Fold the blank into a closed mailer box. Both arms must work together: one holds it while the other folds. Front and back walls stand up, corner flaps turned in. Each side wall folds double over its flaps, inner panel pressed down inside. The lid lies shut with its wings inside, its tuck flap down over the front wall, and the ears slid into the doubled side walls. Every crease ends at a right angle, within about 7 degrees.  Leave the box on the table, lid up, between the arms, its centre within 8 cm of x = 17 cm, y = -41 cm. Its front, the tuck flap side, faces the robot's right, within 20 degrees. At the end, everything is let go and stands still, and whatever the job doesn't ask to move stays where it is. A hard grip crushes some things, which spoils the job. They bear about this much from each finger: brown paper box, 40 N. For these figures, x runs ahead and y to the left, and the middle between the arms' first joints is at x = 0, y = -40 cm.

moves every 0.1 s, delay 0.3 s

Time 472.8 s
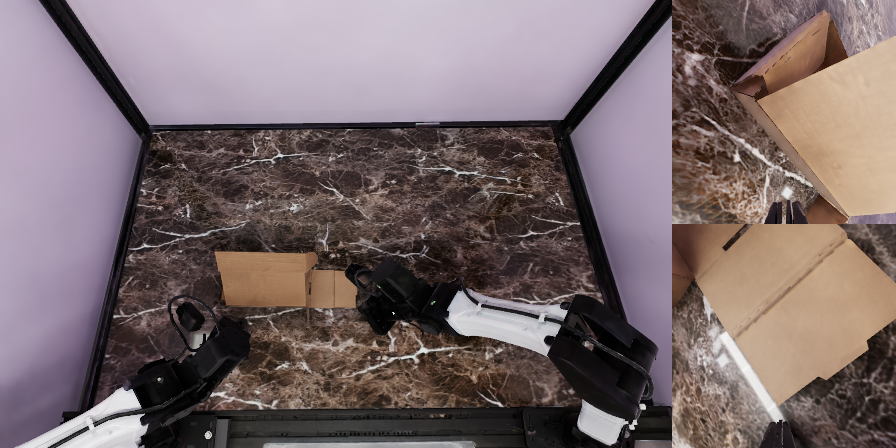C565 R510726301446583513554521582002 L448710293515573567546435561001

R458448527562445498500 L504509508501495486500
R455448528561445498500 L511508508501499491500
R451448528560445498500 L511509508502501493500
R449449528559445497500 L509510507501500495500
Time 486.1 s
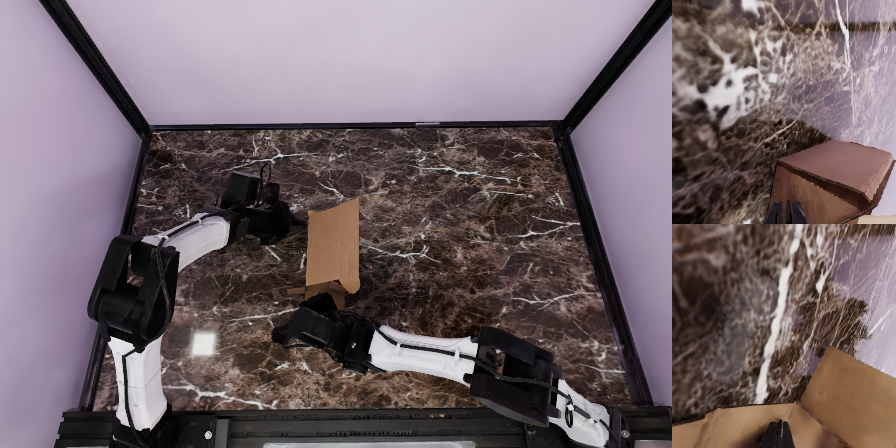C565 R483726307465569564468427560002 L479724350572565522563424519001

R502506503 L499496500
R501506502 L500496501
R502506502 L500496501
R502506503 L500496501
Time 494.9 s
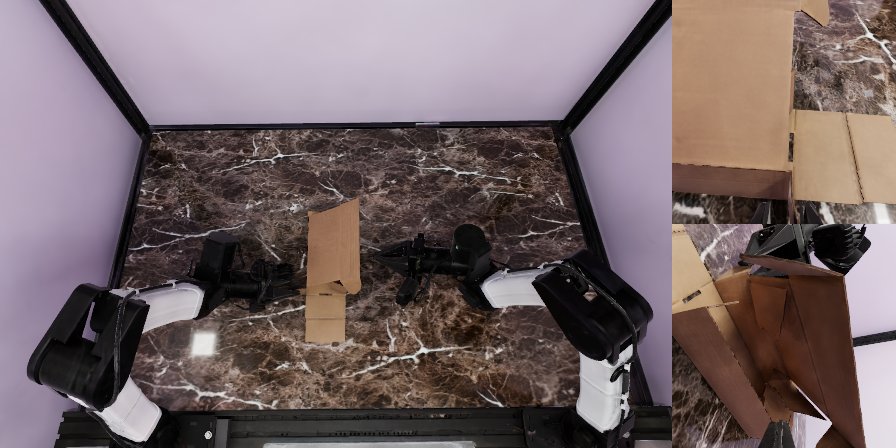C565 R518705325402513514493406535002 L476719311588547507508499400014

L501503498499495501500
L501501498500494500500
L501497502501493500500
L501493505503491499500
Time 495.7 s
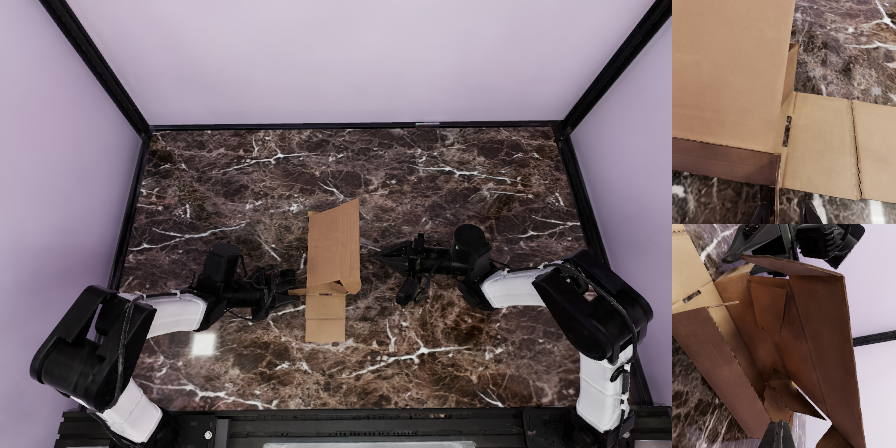C565 R518705325402513514493406535002 L476724308585551513518495402014

L502483511507486498500
L502483512506485498500
L502482513507485498500
L502483512506485498500
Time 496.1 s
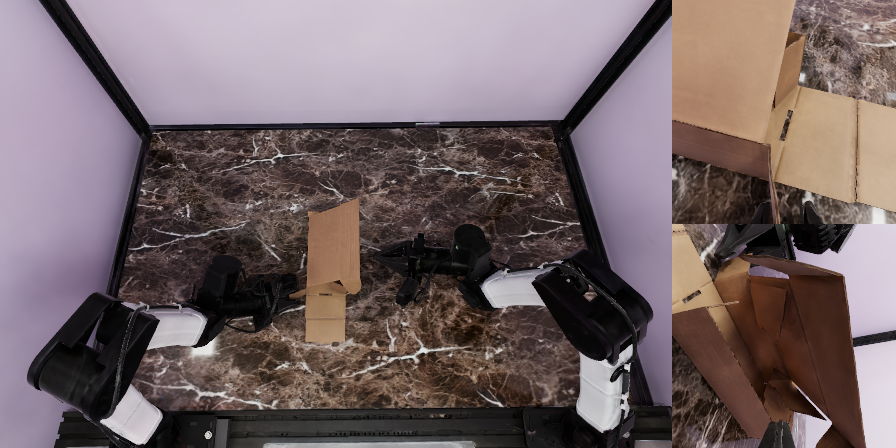C565 R518705325402513514493406535002 L476725306582553523529496404014

L502483512507484498500
L502483512507484498500
L501482512507484498500
L501482513507484498500
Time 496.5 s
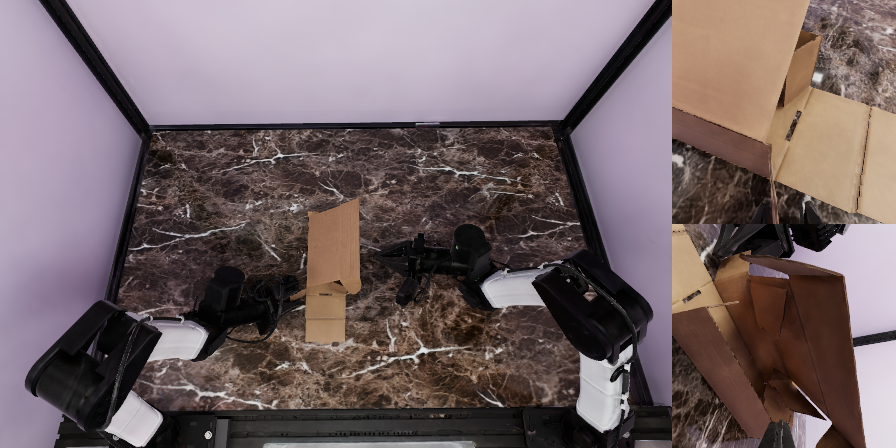C565 R518705325402513514493406535002 L476725306577554533541497409014

L501481513507483498500
L501482513506487497500
L500482513506491497500
L499482514506494497500
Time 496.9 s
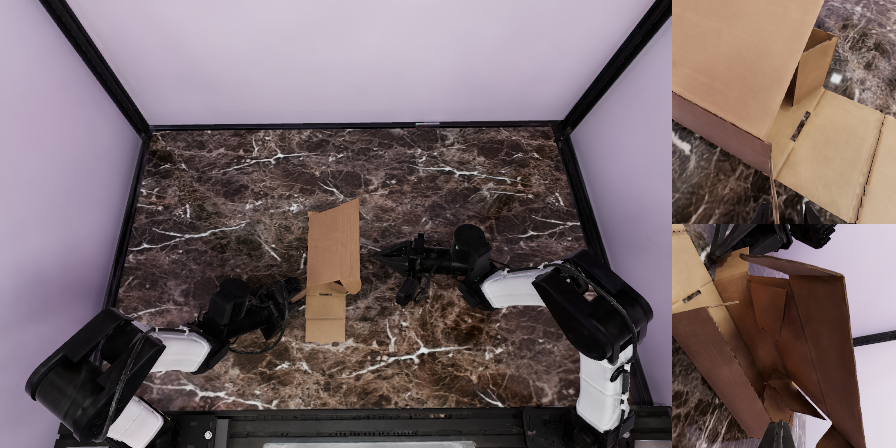C565 R518705325402513514493406535002 L477725306571555543552499415014

L500483512506496497500
L501483510506498497500
L502483509506499497500
L502484508505499497500
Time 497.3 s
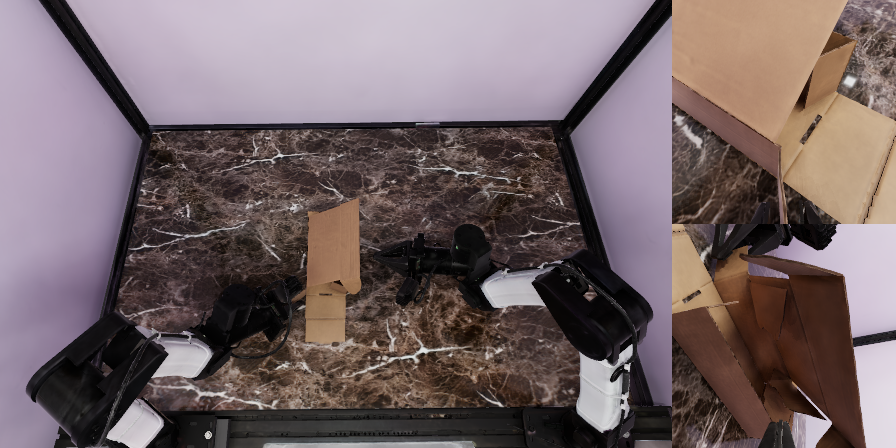C565 R518705325402513514493406535002 L476725306568555548558500418014

L501489506504499498500
L500495504
L500499502
hold
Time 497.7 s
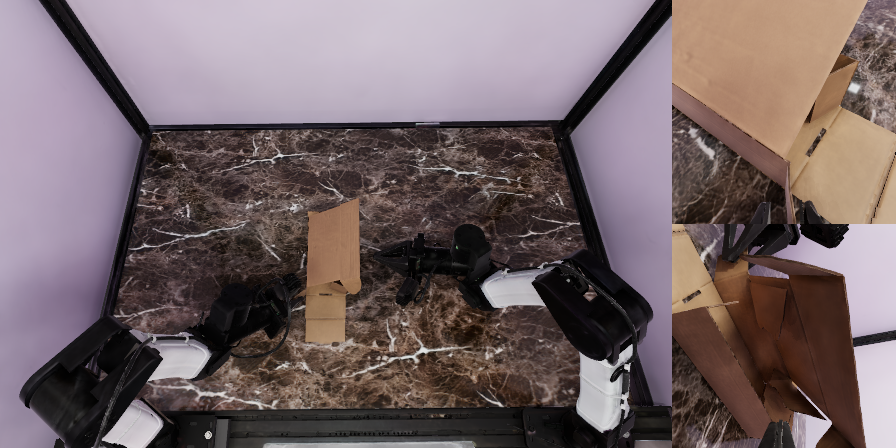C565 R518705325402513514493406535002 L477721308569551551558502419014

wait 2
L501501500500497500500
L503501499500494500500
L503501499500491500500
L503502496499489501500
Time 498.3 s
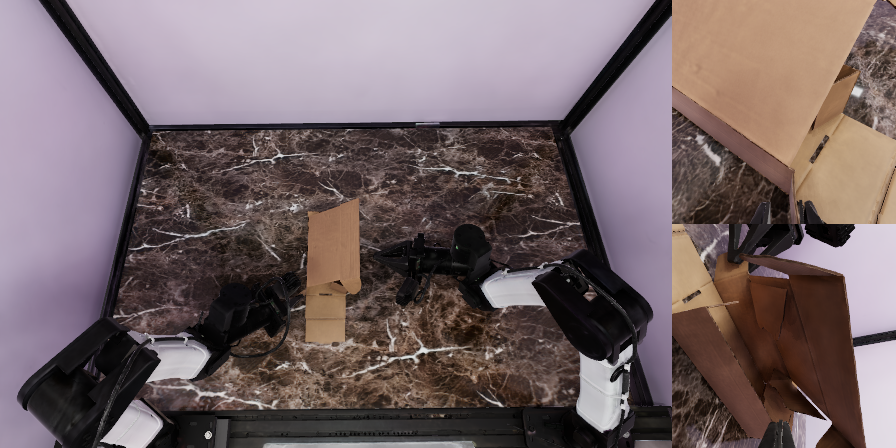C565 R518705325402513514493406535002 L477720309569550552559503419014

L500503497499488501500
L497504498499486500500
L496504498500486499500
L496503499501486499500
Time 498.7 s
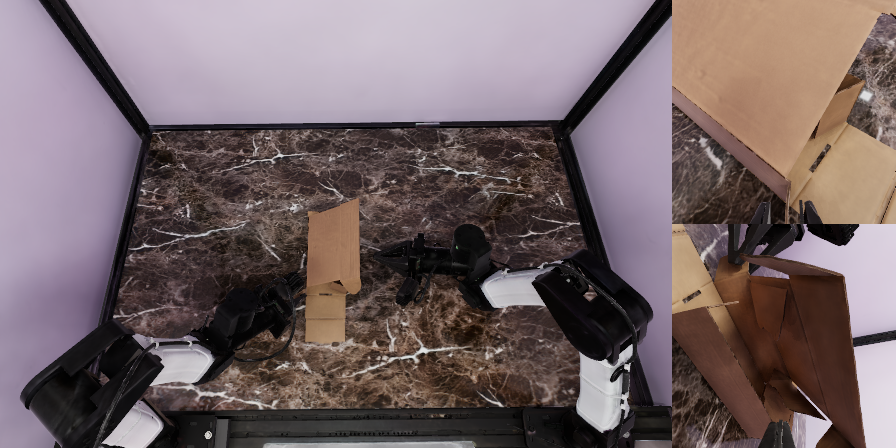C565 R518705325402513514493406535002 L479720309564550558565504424014

L496504499501486499500
L496506499501486499500
L495509498501486499500
L494510498501486500500
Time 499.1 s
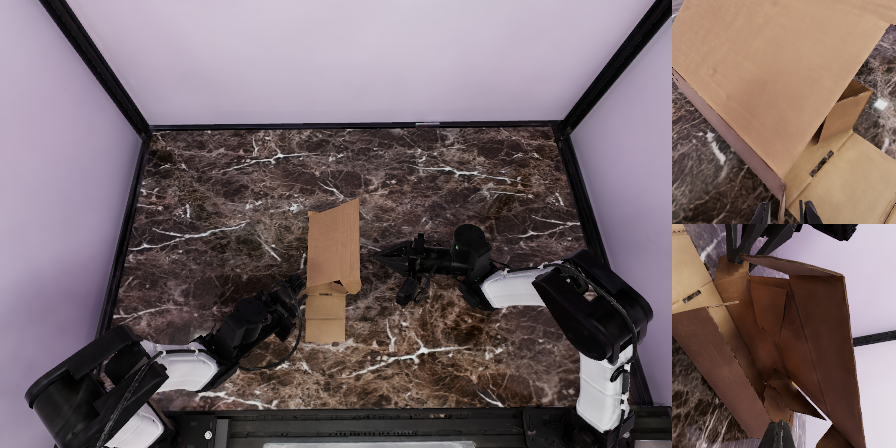C565 R518705325402513514493406535002 L479719309558547566573504432014

L494509498501486500500
L495506499502485500500
L495506499502485499500
L495507499502485499500
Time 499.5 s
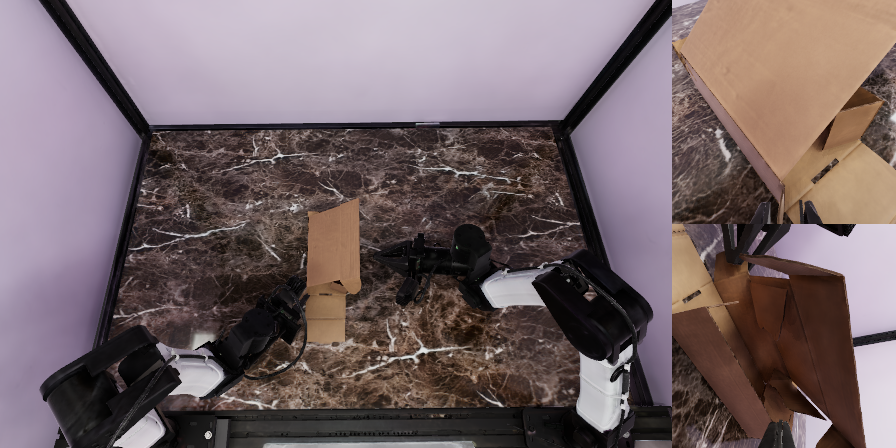C565 R518705325402513514493406535002 L480719308551545573580505441014

L495505501502485499500
L496503502503485499500
L498501503503485499500
L500501503504485499500
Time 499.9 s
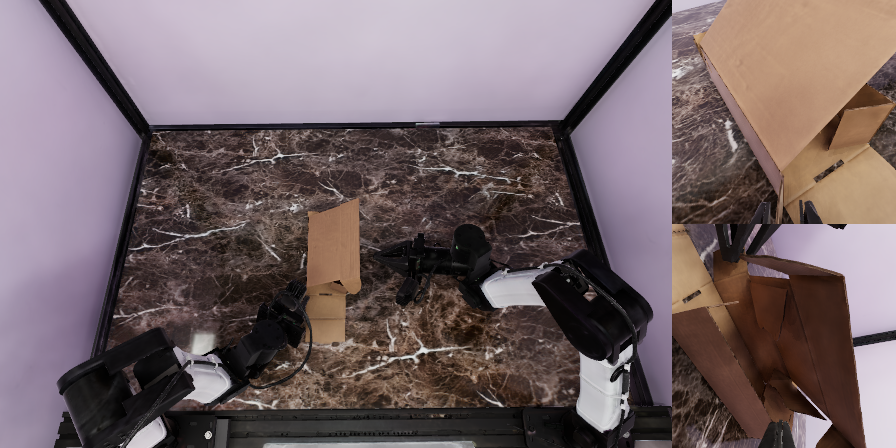C565 R518705325402513514493406535002 L479720307543543579587505450014

L500502503504485499500
L498504502504485500500
L497504502504485500500
L497503502505485500500
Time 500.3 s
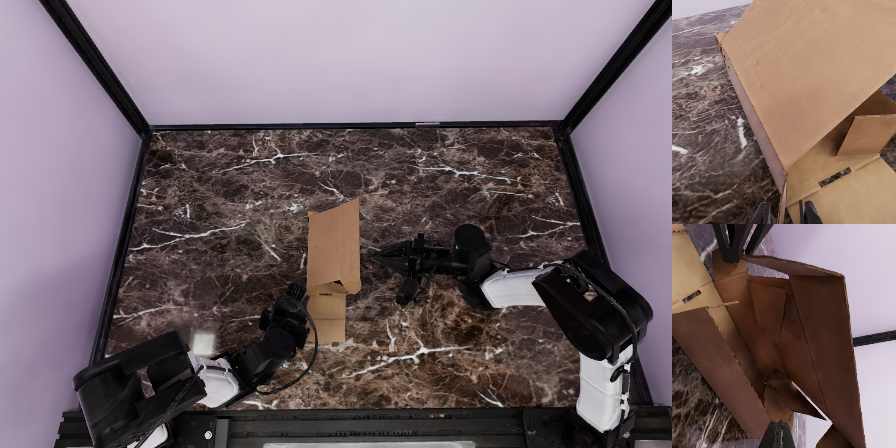C565 R518705325402513514493406535002 L480720307534540585592505461014

L498503501505485500500
L497504501505485500500
L496504501505485501500
L496505500505485501500
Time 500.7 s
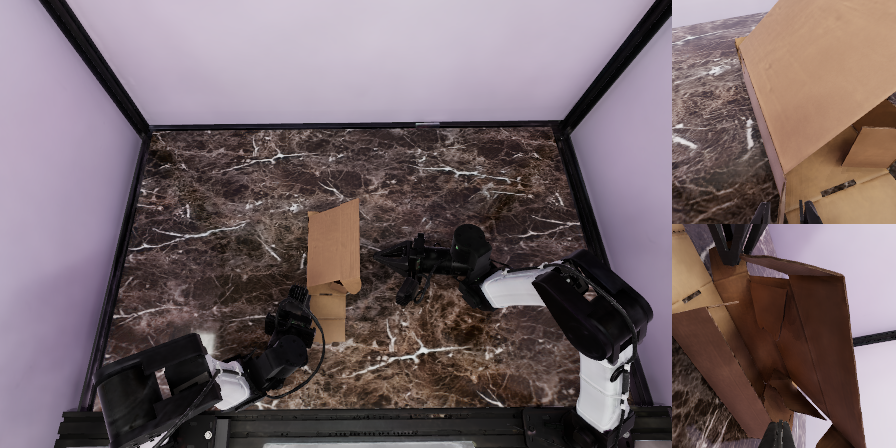C565 R518705325402513514493406535002 L480720308525535590596505472014

L495506500504485502500
L495507498504485503500
L493508498503486505500
L492509498502488506500
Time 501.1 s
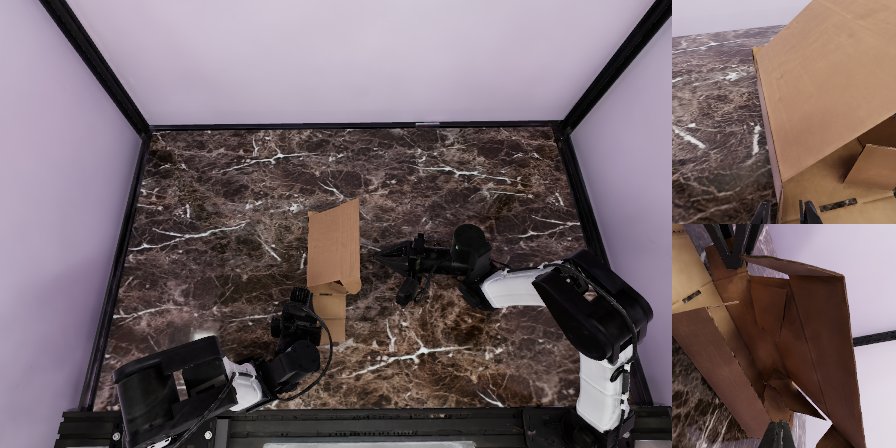C565 R518705325402513514493406535002 L482719309515529594599503483014

L491510497501490507500
L491511497501492507500
L493511496500494507500
L494511496500496507500
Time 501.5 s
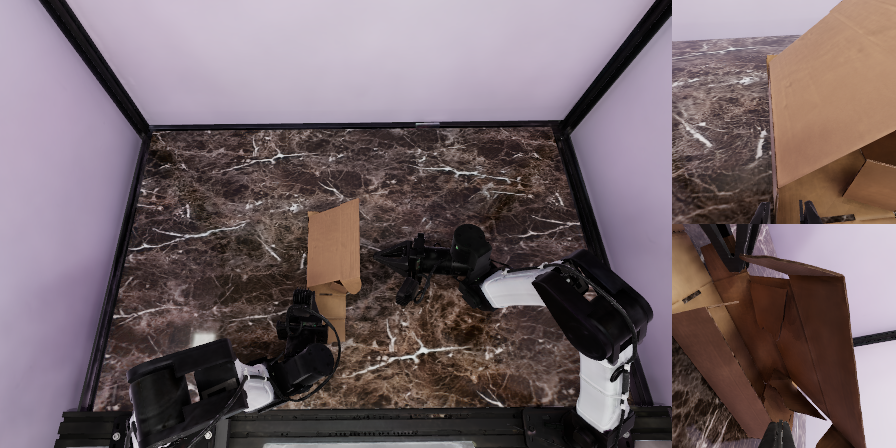C565 R518705325402513514493406535002 L482718309506526596600501494014

L495510497500497507500
L495509497500498507500
L496508497499499506500
L497505498499499504500
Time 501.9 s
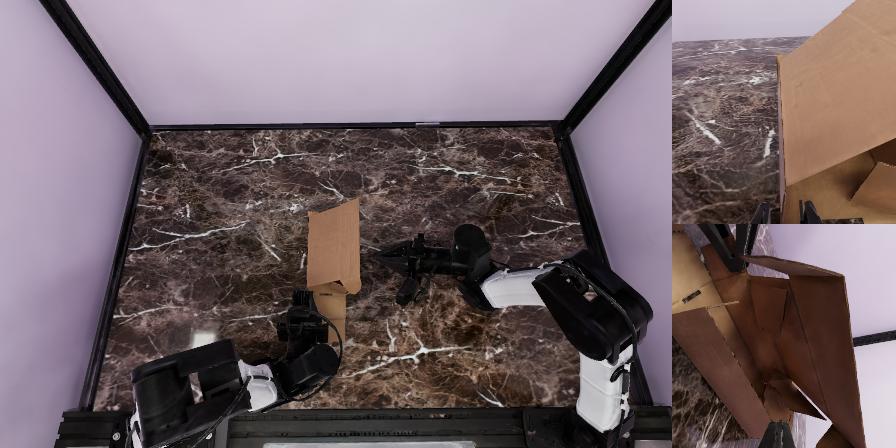C565 R518705325402513514493406535002 L481718309502525597600502497014

L499502499
hold
hold
hold
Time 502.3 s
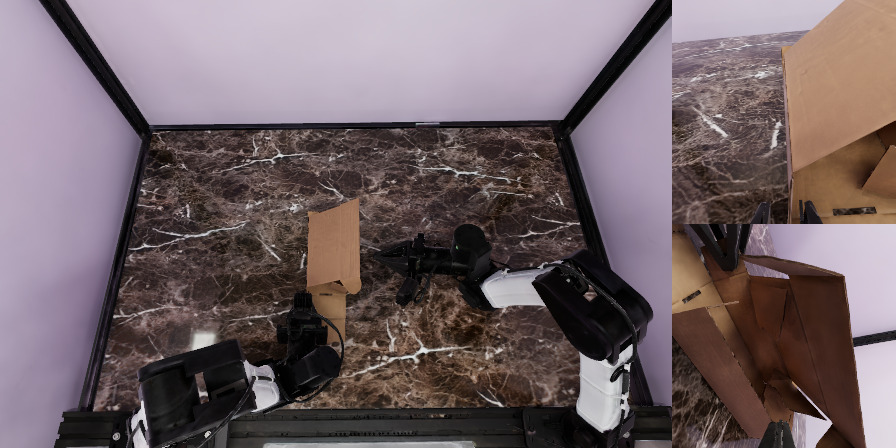C565 R518705325402513514493406535002 L480721308499526597600507499014

hold
R501498493495503499500 L501501503501500500500
R502496486491507498500 L502502506502500500500
R503493481486510498500 L502502509
R500484478485511499500 L502499512503500500500
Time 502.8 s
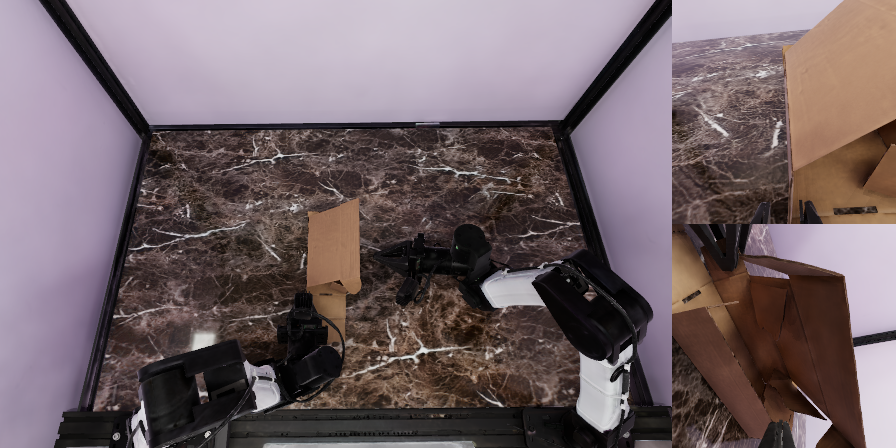C565 R518705325402513514493407535002 L480721308499526597600508499014

R498480480485512500500 L502495514504500499500
R500483481484513499500 L502494516504500499500
R499490481484513501500 L501495513503500499500
R498495480484513502500 L502495509
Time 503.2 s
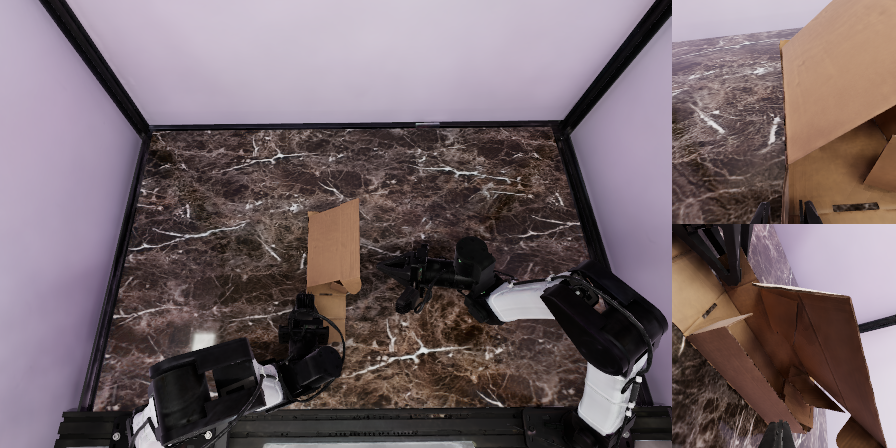C565 R519704318404518521494412548002 L480723309499525597600509499014

R497497479485513504500 L503495506501502499492
R496495479486514505500 L502496505501502499492
R496487480488515508500 L502497505
R495481482490515510500 L502498505
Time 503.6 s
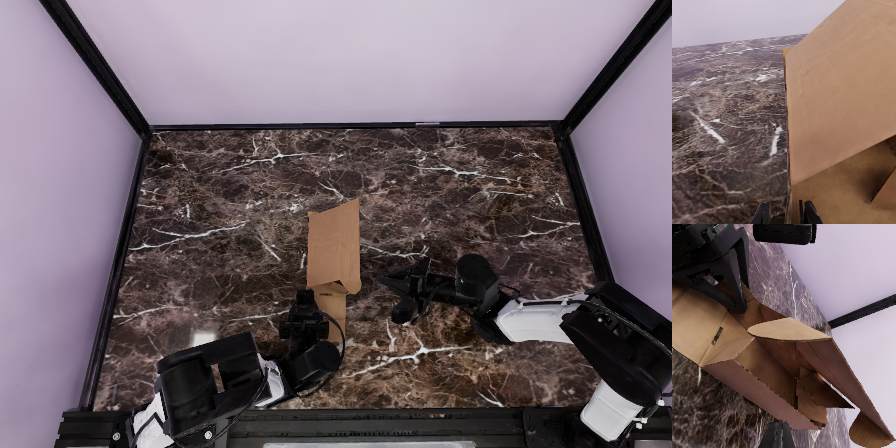C565 R519705310407525528498422562002 L480722311498523597600508500010

R495479483491515511500 L501499504
R495480484491516510500 L501501502
R492481490494512509500
R489481497497509508500
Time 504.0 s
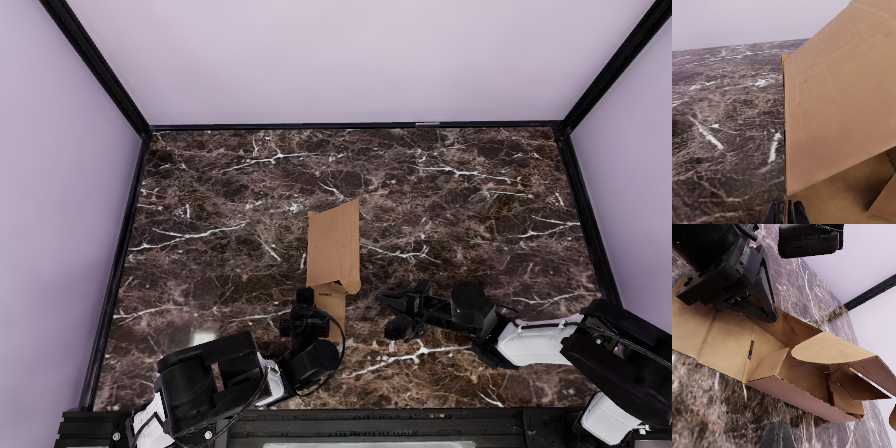C565 R518706302410527534507431572002 L481721313499522598600508500003

R484484505500506507500
R479485509501505506500
R472486509502503506500
R470490508502502505500 L498501499
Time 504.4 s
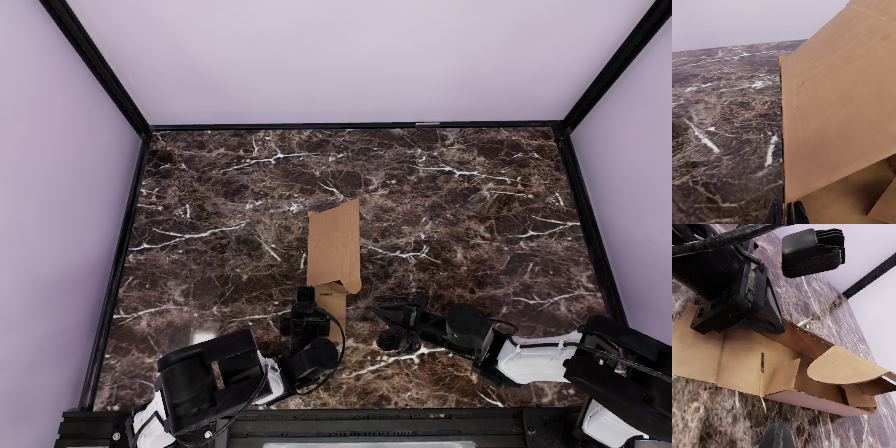C565 R516706298413528540515436576002 L481721313500522598600507498003

R476495509501501503500 L498501499
R482497510 L498501499
R488496508
R492496506 L498501499
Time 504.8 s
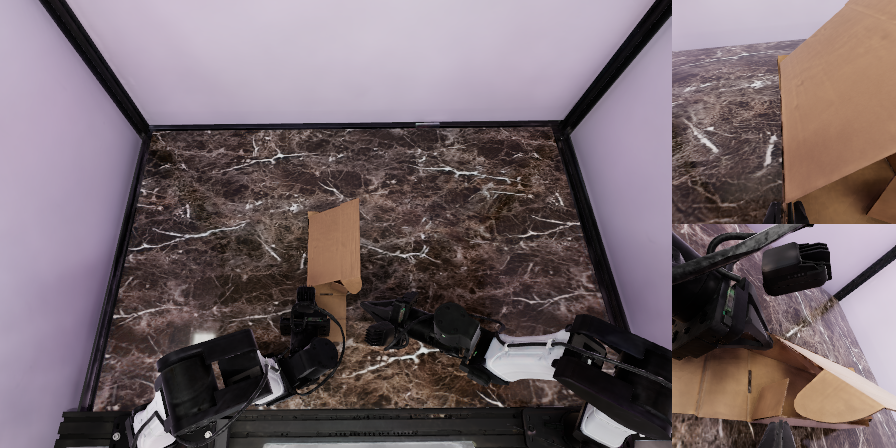C565 R509704300413524542518436575002 L481721313500522598600507498003

R494497504
R495496504
R495496504
R495496504
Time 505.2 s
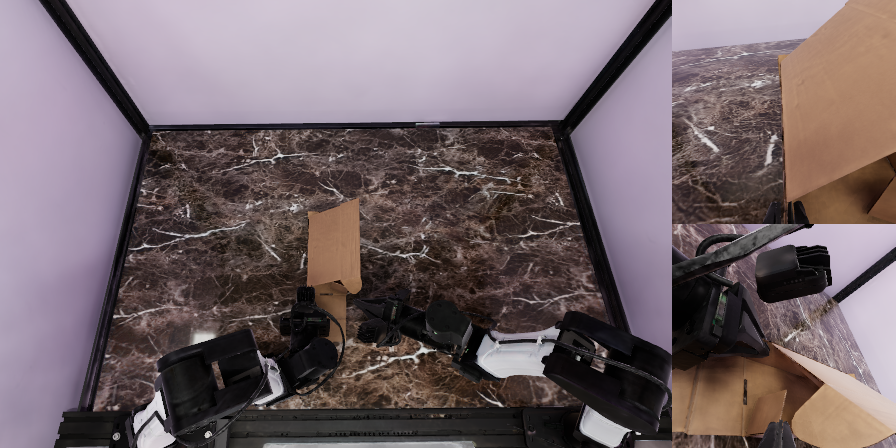C565 R507704301413524542518436575002 L481721313500522598600507498003

R495496503
R497497502
hold
hold
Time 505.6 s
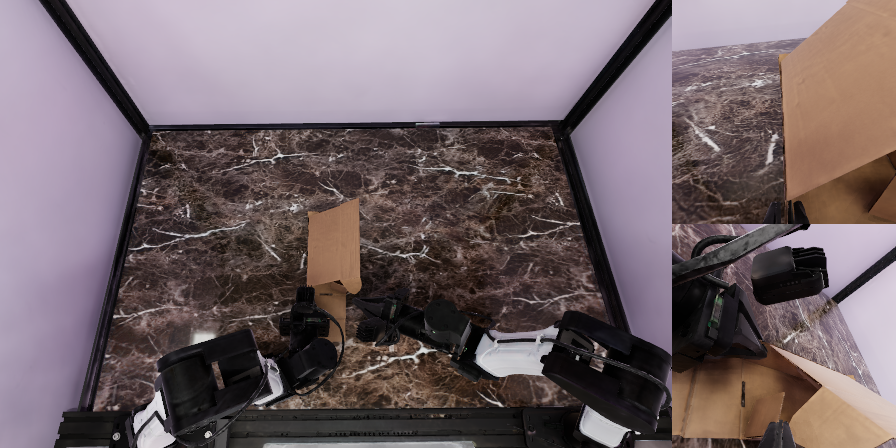C565 R506703301412523542519436574002 L481721313500522598600508498003

hold
R500500503
R501501506
R501501508
R501501508
R501500509
